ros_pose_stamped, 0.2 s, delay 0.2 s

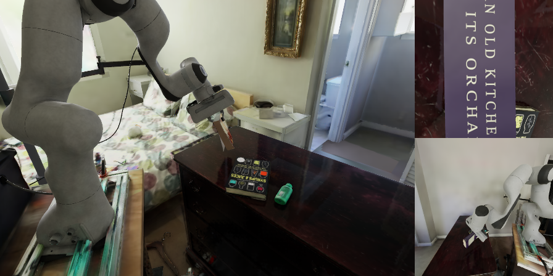R 490 318 181, 36 -35 -87, 87 -20 44, 26. Camera 246 -538 557, 19 87 -46, 97 -24 -5
pose: {position: {x: 0.4902, y: 0.3182, z: 0.1814}, orientation: {x: 0.774, y: 0.577, z: 0.042, w: 0.256}}
gripper: {position: 0.0255}

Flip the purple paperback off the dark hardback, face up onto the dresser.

pose: {position: {x: 0.4887, y: 0.3378, z: 0.1632}, orientation: {x: 0.842, y: 0.452, z: 0.103, w: 0.275}}
gripper: {position: 0.0208}
